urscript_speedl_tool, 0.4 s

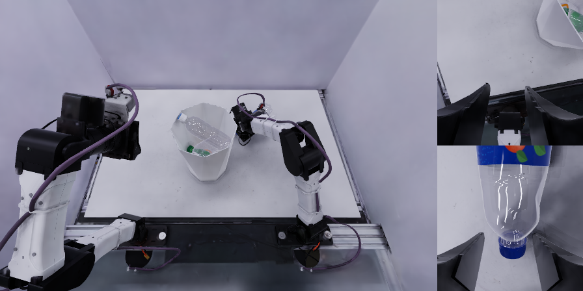R 93 824 580, 8 82 57, 61 42 -68, 63. L -254 510 301, 12 77 63, 98 1 -20, 47. Camera 854, 0 86 51, 100 0 0

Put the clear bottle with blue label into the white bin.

speedl(in_tool([-0.001, 0.002, 0.001, 0.01, 0.01, 0.00]), a=5) # right
rq_move(255) # right
speedl(in_tool([0.000, 0.000, 0.000, 0.00, 0.00, 0.00]), a=5) # left
rq_move(126) # left
